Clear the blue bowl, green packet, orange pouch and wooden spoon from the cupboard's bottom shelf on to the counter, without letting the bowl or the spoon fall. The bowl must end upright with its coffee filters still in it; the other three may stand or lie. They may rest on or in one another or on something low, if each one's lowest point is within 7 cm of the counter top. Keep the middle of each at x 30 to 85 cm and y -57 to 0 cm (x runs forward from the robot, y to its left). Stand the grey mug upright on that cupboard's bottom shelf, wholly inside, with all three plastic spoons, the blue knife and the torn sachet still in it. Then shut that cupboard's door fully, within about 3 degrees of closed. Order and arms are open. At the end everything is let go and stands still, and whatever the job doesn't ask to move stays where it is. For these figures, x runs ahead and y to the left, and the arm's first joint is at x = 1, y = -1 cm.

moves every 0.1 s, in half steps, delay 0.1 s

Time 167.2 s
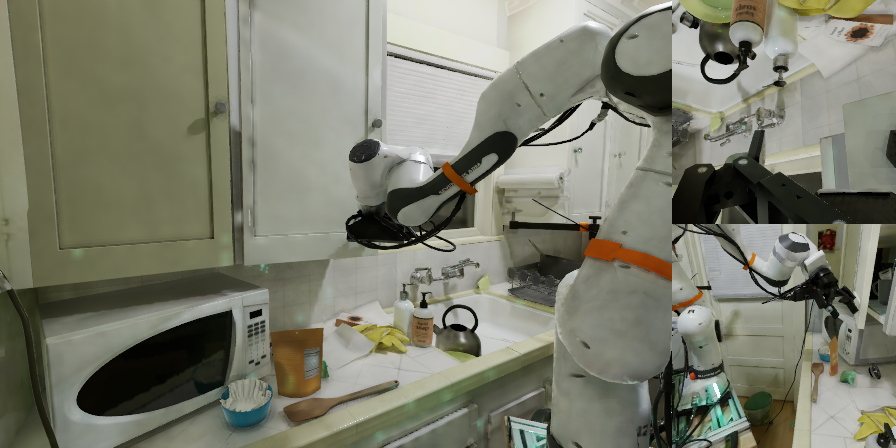C505 R534537486522567571404500529089e605462361

R465494571506478499500
R468494565506480501500
R470494557506482501500
R473494554504484500500
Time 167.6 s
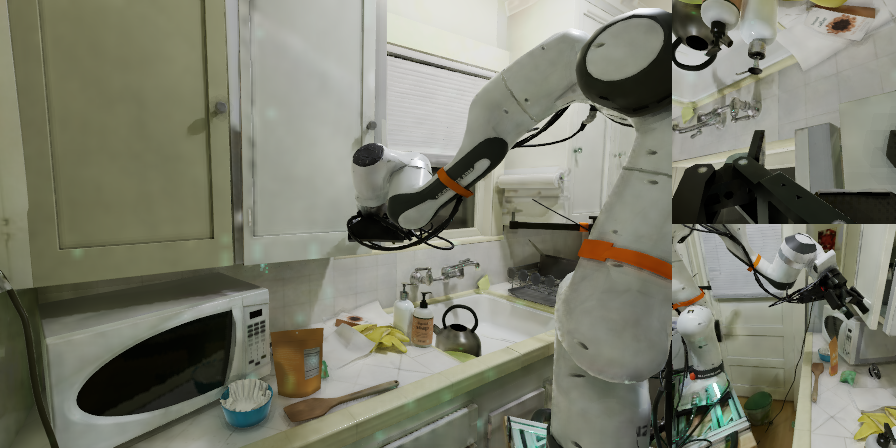C505 R530537493515566574402501519089e601461364

R478496542504490500500
R483496532504492500500
R486496525504496500500
R488494521
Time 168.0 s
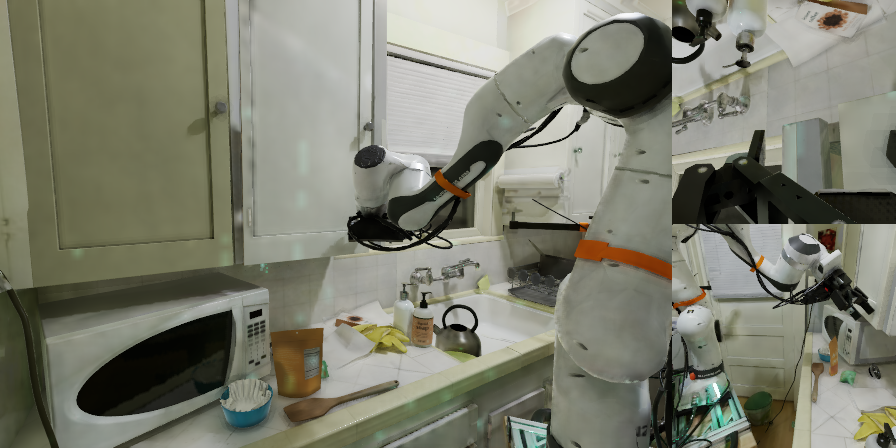C505 R529537496513565575401501516089e600461365

R490494519
R490494519
R492494517
R495496512
